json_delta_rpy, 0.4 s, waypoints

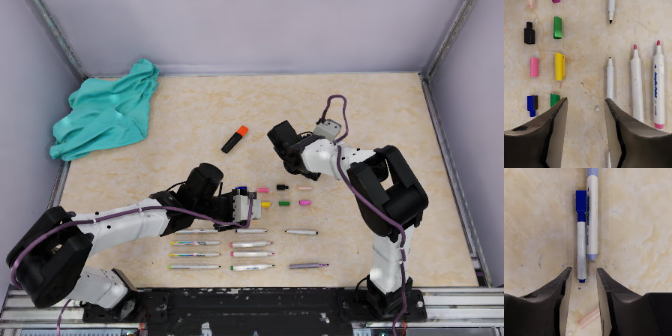R 371 -175 37, 54 -44 -72, -61 -79 3, 28. L 212 20 73, 15 -76 -63, -97 1 -23, 37. Camera -156 -26 969, 49 2 -87, 0 -100 -3

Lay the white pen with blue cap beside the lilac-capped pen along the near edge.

{"right": {"position": {"x": -1.5, "y": 4.3, "z": -20.2}, "rotation": {"roll": 0.5, "pitch": -0.5, "yaw": -0.1}, "grip": 0.31}, "left": {"position": {"x": 0.2, "y": 0.1, "z": 0.0}, "grip": 0.44}}
